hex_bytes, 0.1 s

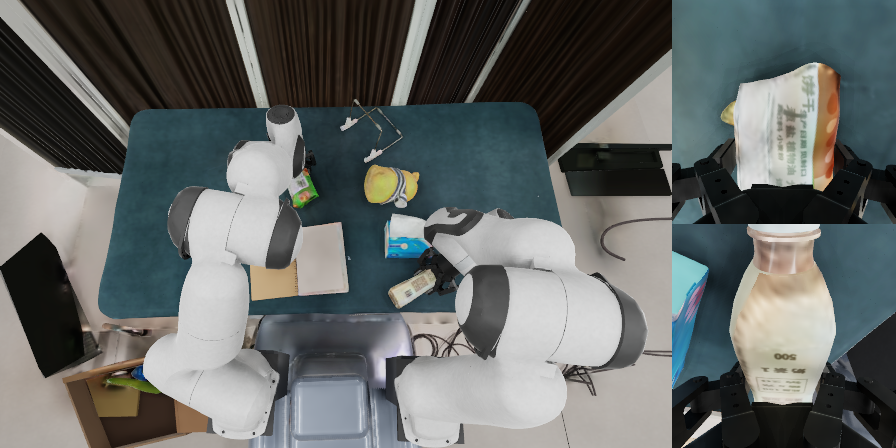R 252 1124 232, -42 87 -25, 49 -2 -87, 50. L -135 1144 588, 1 100 1, 93 -1 36, 78. Camera 1169, 0 94 34, 100 0 0

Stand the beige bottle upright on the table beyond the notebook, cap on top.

7FF7FC7F680F802800DDF8008017EF8008008008AA
